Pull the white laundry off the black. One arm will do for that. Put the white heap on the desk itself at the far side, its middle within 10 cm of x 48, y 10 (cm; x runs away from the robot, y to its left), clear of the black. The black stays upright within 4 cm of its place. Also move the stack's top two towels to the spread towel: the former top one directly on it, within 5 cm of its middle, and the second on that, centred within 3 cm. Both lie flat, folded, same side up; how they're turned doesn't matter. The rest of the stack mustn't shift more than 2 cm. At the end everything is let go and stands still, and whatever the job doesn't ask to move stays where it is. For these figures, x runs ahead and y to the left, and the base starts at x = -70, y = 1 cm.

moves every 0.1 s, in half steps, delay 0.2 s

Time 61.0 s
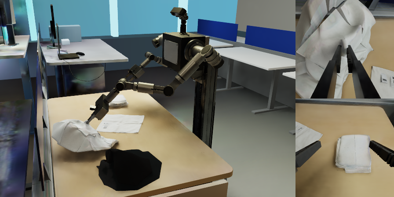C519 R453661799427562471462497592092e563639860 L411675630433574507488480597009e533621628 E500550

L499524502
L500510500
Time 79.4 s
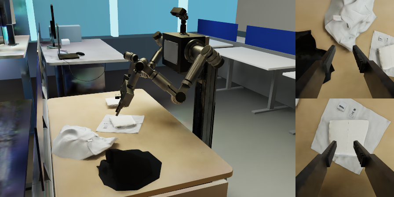C519 R461669708476596486462504593032e506634769 L458651614456589509488484598033e547623607 E500550

hold
hold
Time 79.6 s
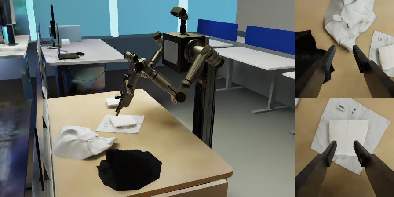C519 R461669708476596486462504593032e506634769 L458651614456589509488484598033e547623607 E500550

hold
hold
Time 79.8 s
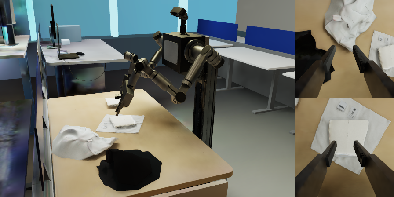C519 R461669708476596486462504593032e506634769 L458651614456589509488484598033e547623607 E500550

hold
hold
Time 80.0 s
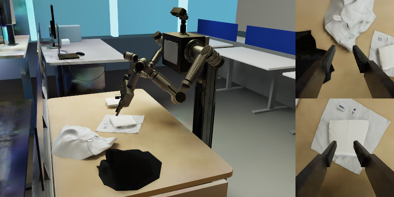C519 R461669708476596486462504593032e506634769 L458651614456589509488484598033e547623607 E500550

hold
hold
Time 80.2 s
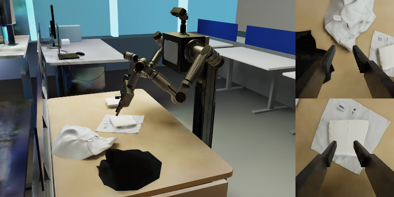C519 R462669708476596486462504593032e506634769 L458651614456589509488484598033e547623607 E500550

hold
hold
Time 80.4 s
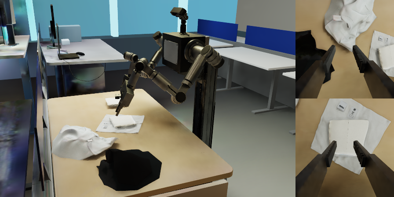C519 R462669708476596486462504593032e506634769 L458651614456589509488484598033e547623607 E500550

done
